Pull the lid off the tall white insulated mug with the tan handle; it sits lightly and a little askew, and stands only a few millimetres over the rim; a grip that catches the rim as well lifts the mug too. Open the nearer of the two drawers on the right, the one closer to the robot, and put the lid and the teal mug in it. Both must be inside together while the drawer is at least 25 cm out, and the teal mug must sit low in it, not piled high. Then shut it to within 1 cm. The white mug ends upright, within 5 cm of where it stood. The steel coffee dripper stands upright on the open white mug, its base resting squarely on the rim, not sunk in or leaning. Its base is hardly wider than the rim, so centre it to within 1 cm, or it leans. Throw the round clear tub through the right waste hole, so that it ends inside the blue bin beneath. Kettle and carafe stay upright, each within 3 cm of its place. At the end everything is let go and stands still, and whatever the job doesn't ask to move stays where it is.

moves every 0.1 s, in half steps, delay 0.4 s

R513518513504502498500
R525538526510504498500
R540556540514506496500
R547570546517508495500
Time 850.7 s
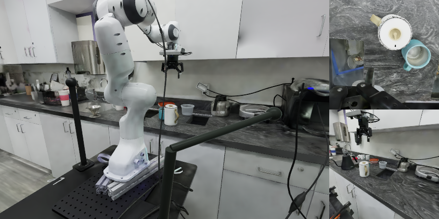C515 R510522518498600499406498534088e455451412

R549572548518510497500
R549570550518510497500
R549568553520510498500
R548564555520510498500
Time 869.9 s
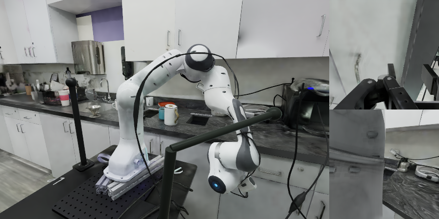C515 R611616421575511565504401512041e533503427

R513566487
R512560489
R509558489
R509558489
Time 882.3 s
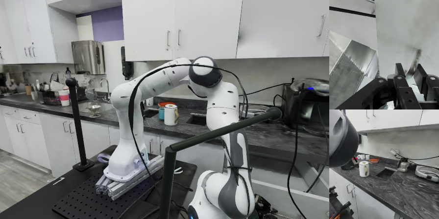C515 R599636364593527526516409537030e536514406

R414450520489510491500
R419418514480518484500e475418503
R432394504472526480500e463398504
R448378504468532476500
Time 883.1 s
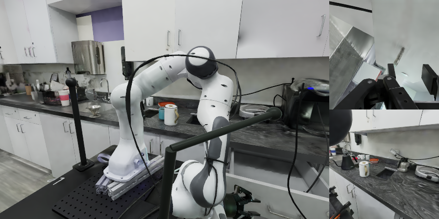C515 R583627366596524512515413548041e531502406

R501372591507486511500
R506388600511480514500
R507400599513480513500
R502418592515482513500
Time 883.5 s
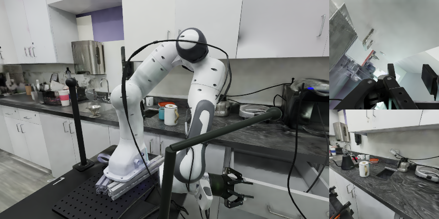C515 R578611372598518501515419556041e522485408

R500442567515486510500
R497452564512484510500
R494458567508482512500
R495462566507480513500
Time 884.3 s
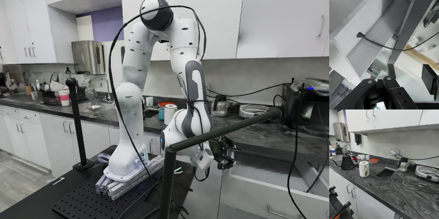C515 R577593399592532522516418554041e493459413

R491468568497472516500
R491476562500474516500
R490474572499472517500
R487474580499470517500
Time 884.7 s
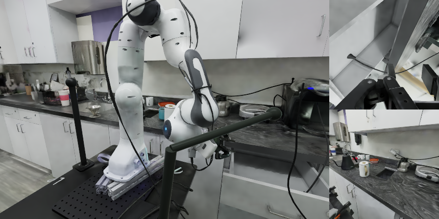C515 R575589409585540534513421559041e481455413

R489476574499472517500
R488476581499472517500
R485476585498470519500
R487478580498474519500
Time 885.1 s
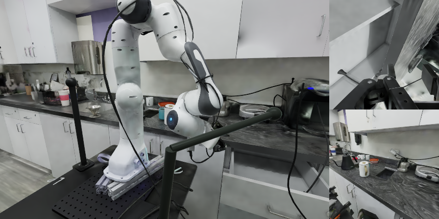C515 R571587419575548545509424564041e473452413

R485478585498472522500
R482478589498472522500
R485480581499474520500
R485480585496474520500
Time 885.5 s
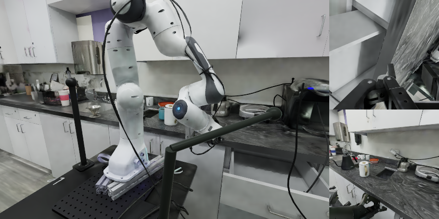C515 R568585431563555554504428569041e466451413

R482480589495472522500
R485482581495474522500
R485480585495474522500
R485478588495472525500
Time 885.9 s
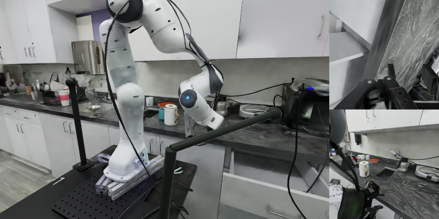C515 R564582443549562561498430572041e462451414

R488480578495476522500
R486478584495474525500
R481478590494470526500
R484482580498476524500
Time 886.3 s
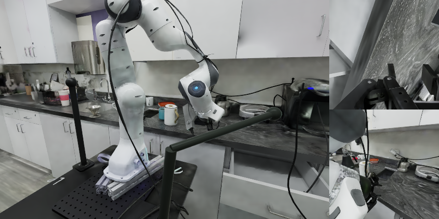C515 R559580454534568565491434574041e458451414

R480478584495474519500
R474476589493472515500
R475480578494476513500
R470474584494474508500
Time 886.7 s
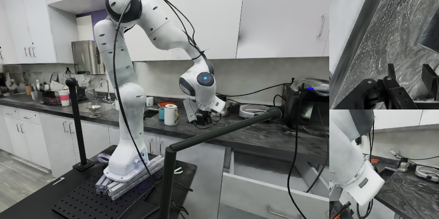C515 R556577464518574565483437576041e457451415

R465472587490470502500
R469476576493474502500
R464470579490472500500
R460468581487470497500
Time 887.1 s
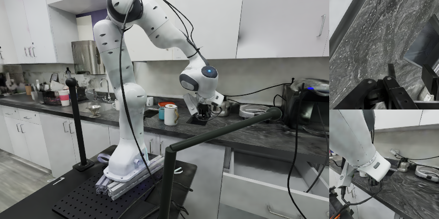C515 R552574473509578562472442577041e456451416

R468474567490478500500
R463470573488476496500
R459470575487472494500
R468476562488478498500
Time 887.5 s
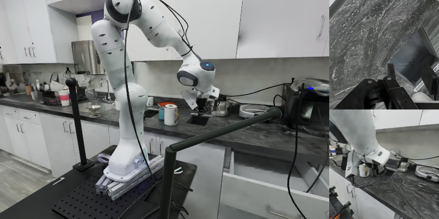C515 R547570483503581558456449574041e452451416

R460476568487476497500
R455478571485474496500
R461484564488478498500
R452486572487478497500
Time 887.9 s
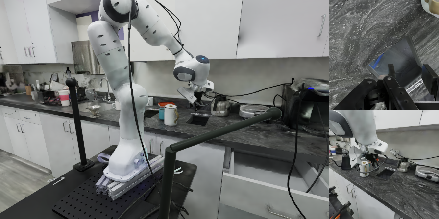C515 R542566491501585553441458569041e448451416

R446488575485474496500
R453492567487478497500e516498503
R448494574485474496500e519498505
R444496575484470492500
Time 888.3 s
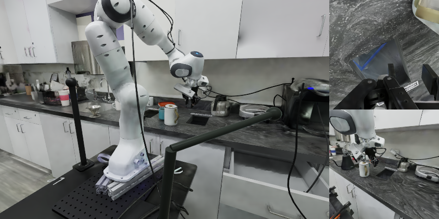C515 R536563499500588547428467562041e445452416

R440500577480466489500
R437504580479464488500
R436508579478464489500
R437512580478464489500
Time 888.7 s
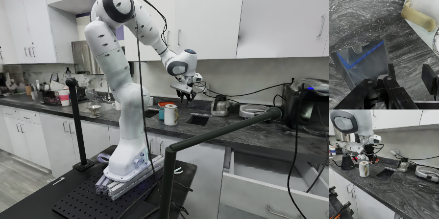C515 R529561507500592540417478551041e444452416

R436518582478464489500
R437522580479464491500
R453520567484476497500
R458522561487480500500
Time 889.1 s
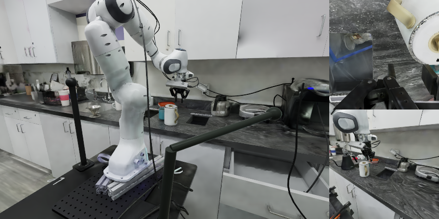C515 R520560516504595531406494532041e443452417

R464520556487484500500
R464520553489486501500
R464520551489490501500
R469518544492494504500
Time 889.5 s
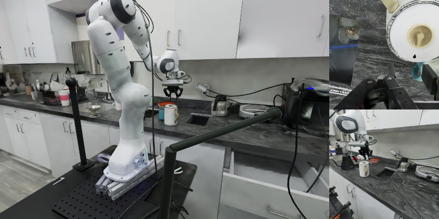C515 R512562523508597524401505514041e443452420

R473518540492496504500
R478516536493498505500
R477516535492498506500
R477516535492498506500
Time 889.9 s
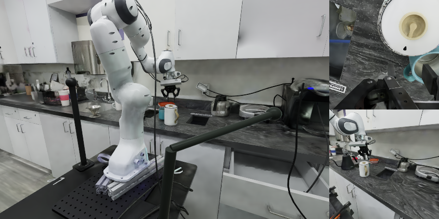C515 R509563528511597520401510504041e445452422

R477516535492498506500
R478514531494500508500
R481514526495504509500
R484512523495506509500
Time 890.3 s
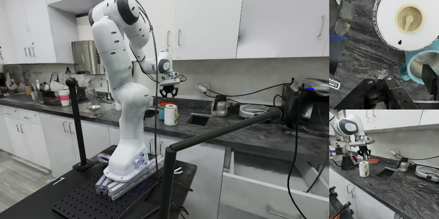C515 R507563530512598518401513499041e446452424

R488512521495506509500
R488512521495508509500
R486512520497508510500
R486512520497508510500
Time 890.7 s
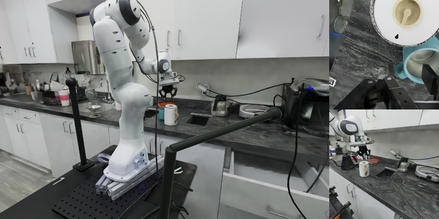C515 R506564531513598518401514496041e446451425

R489510517495506509500
R494508508496504507500
R499506502496502505500
hold
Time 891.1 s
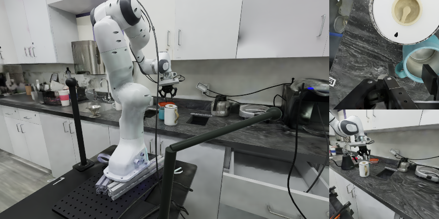C515 R505564533512598518401513497041e448451426

R499498494
R498496496
R498496496
R498496496
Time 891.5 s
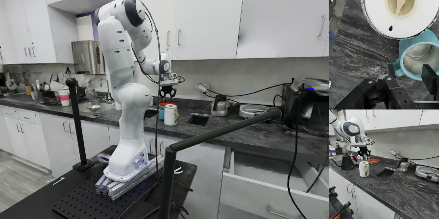C515 R504566535509598516400510498041e450451428

R501496496
R501496496
R501496496
R501496496
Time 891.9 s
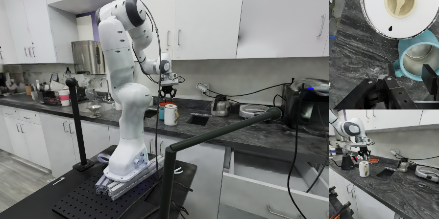C515 R504566535509598516400509498041e451451428

R501498496
R501500496
R501502496
R499502494
R499504494
R504522508496500502500
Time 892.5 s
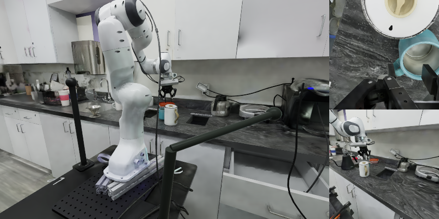C515 R504565535509598516400510498041e450451428

R505540522492500504500
R507562536487498507500
R506574549484498510500
R507572558486498511500
R507566552486500514500
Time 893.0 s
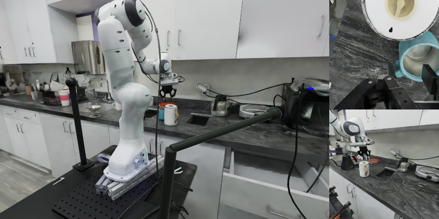C515 R504566534510598514401511498041e452451429

R504558542486500514500
R503548534487500513500
R502538530491500511500
R500530526492500509500
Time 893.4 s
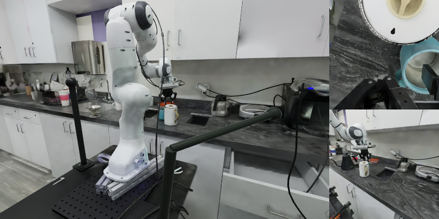C515 R505575536508599506400508496041e460452436

R499526523494500508500
R499524520494500508500
R499526520494500508500
R499526520494502508500
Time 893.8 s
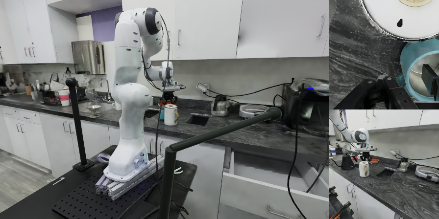C515 R505581538504600500400504496041e468454442

R499522520495502506500
R498518522498500506500
R498512522
R499508520
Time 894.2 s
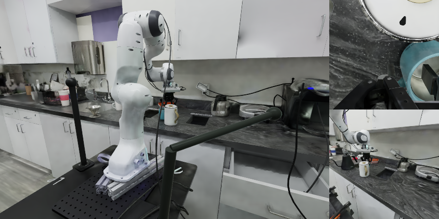C515 R505584537503600496400503495041e470455444

R499506520
R499506520
R499508517
R497508513
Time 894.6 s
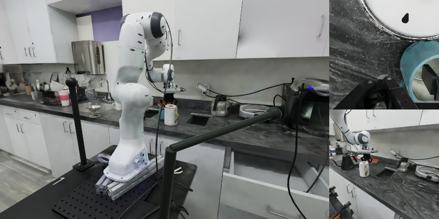C515 R505585538502600495400502496041e472456446

R499506507
hold
hold
R500496497
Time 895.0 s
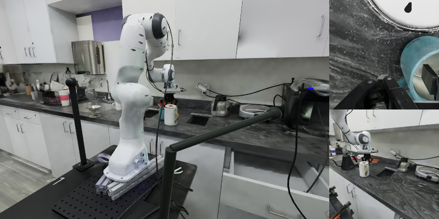C515 R505586540501600495400501495041e474457447

R498496496
R498496496
R500496497
R501496496
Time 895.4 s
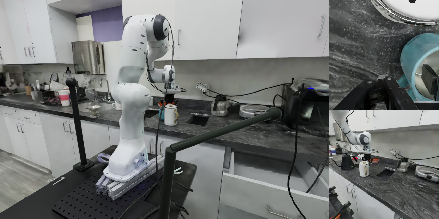C515 R505586541500600495400500495041e475457448

R501496496
R501496496
R501496496
R501498496500502500460
R500498497500502500460
R498500496500500500463
R498500496500500500473
R498502496500500500483
R497502497500500500491
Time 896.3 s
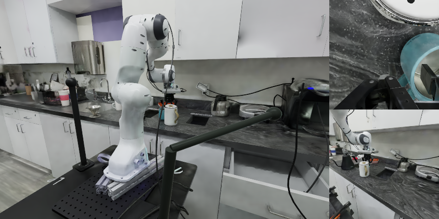C515 R505586541500600495400500496028e475457447

R497504497500500500491
R498504499500500500491
R498504499
R498504499
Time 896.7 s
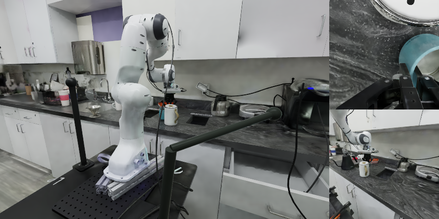C515 R506586540500600495400500496009e474457447

R498504499
R498504499
R516486515507500498491
R533470535514500496491
R563460533518502494491
R587454527518502494491
R600454520516502493491
R603464504513500497491
R600474491508500499491
R598482482507500501491
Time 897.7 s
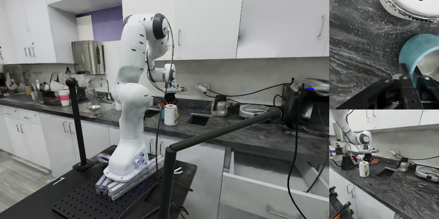C515 R511583542503600499400503498009e474457446

R573484490506500502491
R571486488506500502491
R574486488506502502491
R585486481505502504491
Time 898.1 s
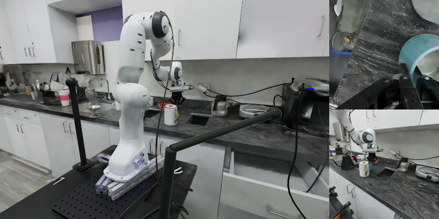C515 R525581538505600501400505500009e476456444

R571488488505500504491
R574488483506500505491
R572492479505500507491
R580492472503502505491
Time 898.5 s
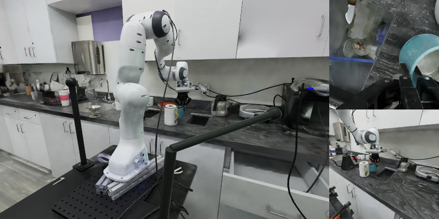C515 R535581532506600501400506502009e478457443

R568492480
R567494475503500505491
R565494468503500505491
R571496457502502507491
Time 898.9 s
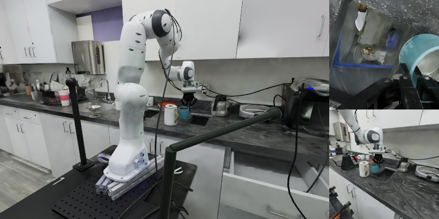C515 R545580525505600501400505504009e479457441

R561494467502502507491
R559494463502502507491
R557494459503500505491
R562494450503500505491
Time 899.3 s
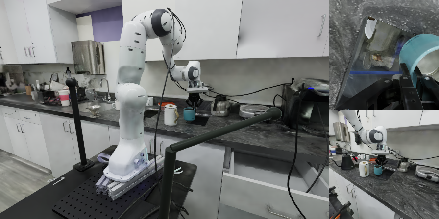C515 R554580517505600500400505506009e481457440

R553494458
R549494452503502505491
R546494444
R546494434502502504491
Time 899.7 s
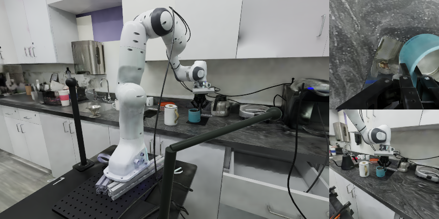C515 R561581508505600499400505508009e482457438

R539492446
R535490441502500504491
R533490437502500504491
R535488425502502504491
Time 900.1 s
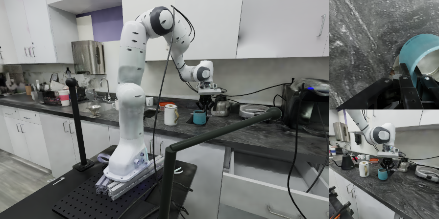C515 R568581499504600499401504510009e484457436

R529488439
R529486436
R532486433503500503491
R534486424503502503491
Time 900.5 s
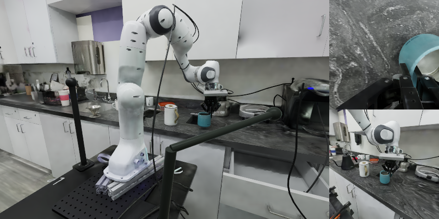C515 R573582488503600498401503512009e485457434

R528486437
R529486436
R532486433503500503491
R535488425502502504491
